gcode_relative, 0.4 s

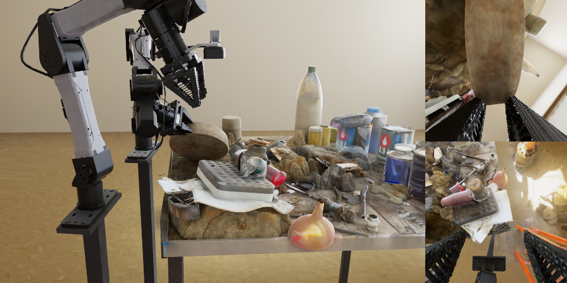R 277 -285 303, 46 1 -89, 0 -100 -2, 94. L 207 52 146, 67 54 -51, 0 68 73, 29. Camera 391 -1081 442, -10 95 -28, 99 10 1

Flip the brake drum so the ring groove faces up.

T2 G91 G1 X-37.3 Y-17.8 Z-30.3 A11.9 B0.5 C-13.3 S0.0
